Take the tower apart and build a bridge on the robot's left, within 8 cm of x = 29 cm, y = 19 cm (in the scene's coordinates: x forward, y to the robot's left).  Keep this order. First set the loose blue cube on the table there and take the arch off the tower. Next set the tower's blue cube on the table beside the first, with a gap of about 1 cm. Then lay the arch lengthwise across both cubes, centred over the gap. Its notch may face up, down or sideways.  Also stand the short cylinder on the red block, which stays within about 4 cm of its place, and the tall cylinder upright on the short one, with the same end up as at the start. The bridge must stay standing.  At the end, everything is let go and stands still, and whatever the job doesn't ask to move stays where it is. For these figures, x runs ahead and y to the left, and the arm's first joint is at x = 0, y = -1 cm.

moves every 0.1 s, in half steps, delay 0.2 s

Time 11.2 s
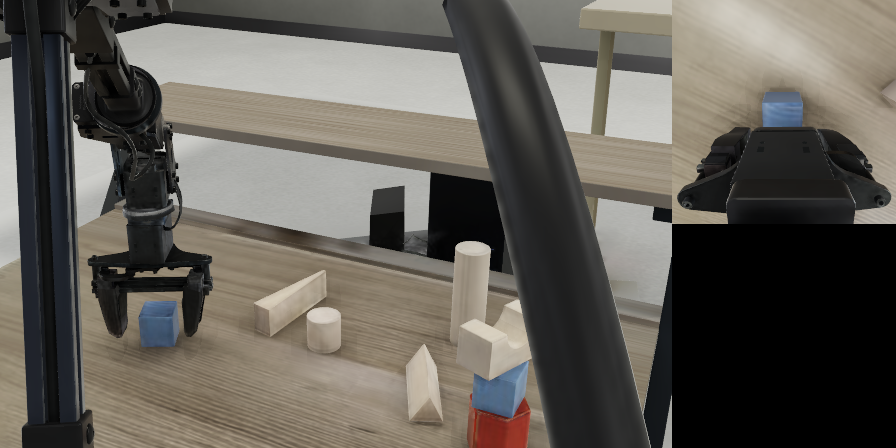C524 R462590402500600495400500499051

R585444470504512501500
R577460471504514501500
R563472473502510500500
R563474471500512500500
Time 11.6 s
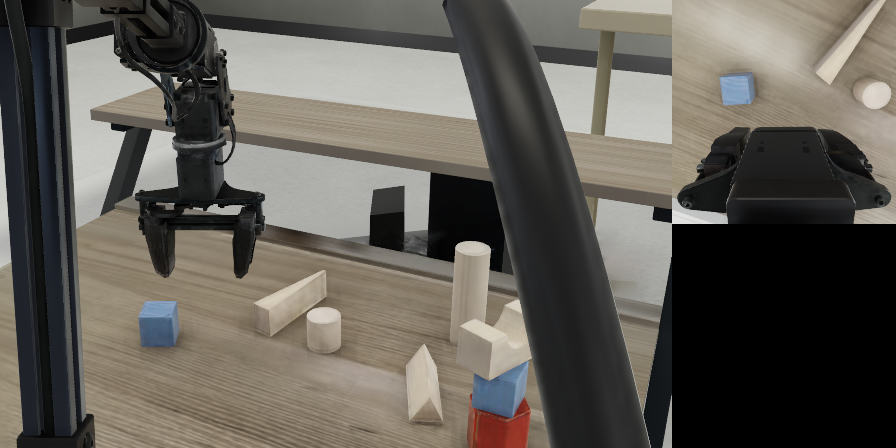C524 R475576399500600499400500506051

R567476470500516500500
R556480474502514498500
R559482472502516498500
R566480467502520500500
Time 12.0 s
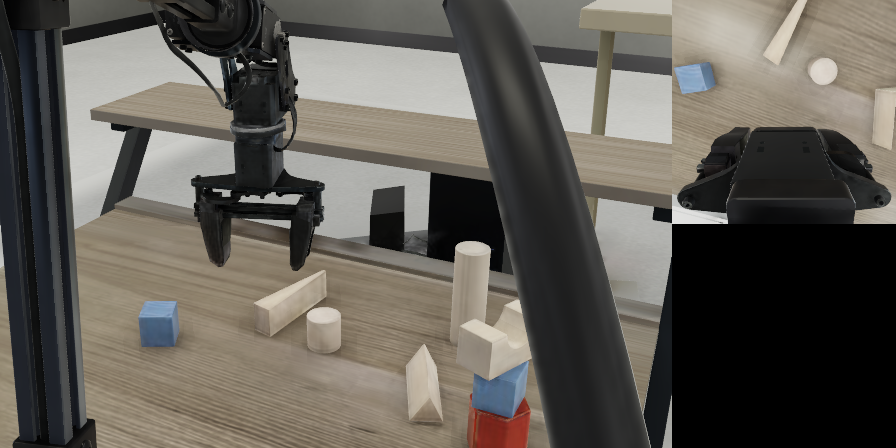C524 R487572393500600500401500517051

R552486473500516500500
R554488474500520500500
R561486469500526500500
R546488477500518500500
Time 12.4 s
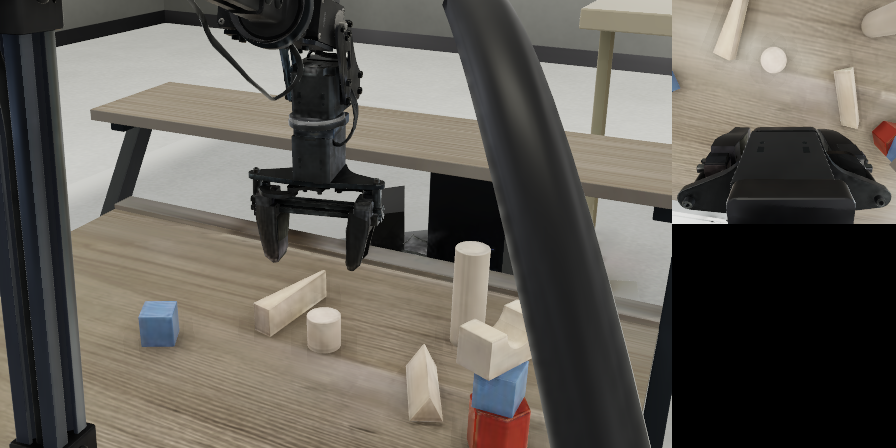C524 R497570389500600500404500529051

R548488479502524498500
R554490474502532498500
R561490469502536500500
R564490467502538500500
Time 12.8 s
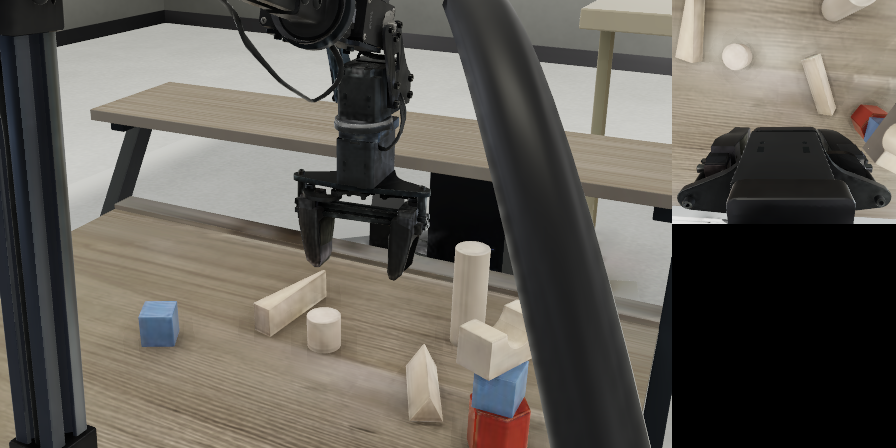C524 R505569385500600499409500541051

R557494470500534498500
R554496474500530498500
R550498477502526500500
R546498477502524500500
